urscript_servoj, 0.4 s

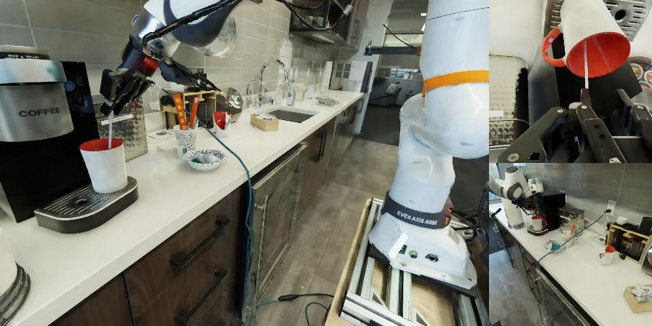R joints 20 8 9 -116 10 160 -3, 625 360 234, 46 37 -81, -43 89 16, 31. Camera 80 646 351, 49 -78 -40, -83 -55 5
servoj([0.3542, 0.1384, 0.1658, -2.0222, 0.1711, 2.7973, -0.0471])
rq_move(166)

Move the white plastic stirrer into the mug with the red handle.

servoj([0.3458, 0.0619, 0.1620, -2.0577, 0.1709, 2.7562, -0.0399])
rq_move(169)
